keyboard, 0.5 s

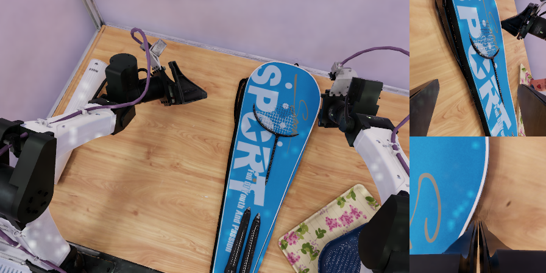R 356 714 360, 1 74 67, 100 -2 1, 0. L -25 605 369, 89 23 40, 41 -81 -43, 86. Camera 745, 0 93 37, 100 0 0

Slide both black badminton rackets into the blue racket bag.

R> a23 w17 q2 L> d4 f4 w53 q2
